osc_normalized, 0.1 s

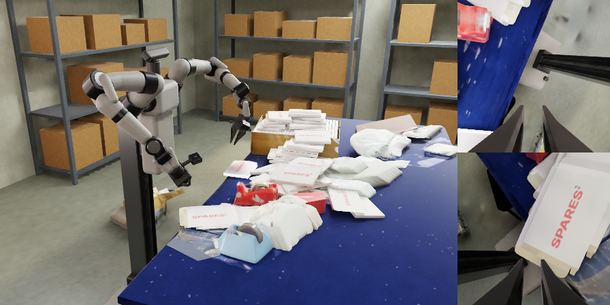R 232 -222 204, 12 66 -74, 75 -55 -37, 15. L 296 164 263, -29 -41 -86, -82 -37 45, 17. Camera 896 -1603 891, -31 89 -34, 94 33 0

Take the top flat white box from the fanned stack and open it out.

[-0.050, -0.002, -0.024, 0.075, 0.026, -0.084, 0.65, -0.013, -0.023, 0.022, -0.034, 0.047, 0.051, 0.59]
